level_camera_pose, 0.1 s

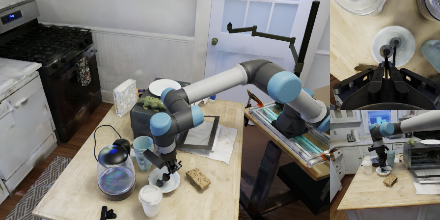R 23 848 757, 15 98 14, -69 0 73, 9. Camera 951, 0 58 81, 100 0 0
R506712439515598514431500573009

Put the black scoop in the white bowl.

R506714439515598514431500572000
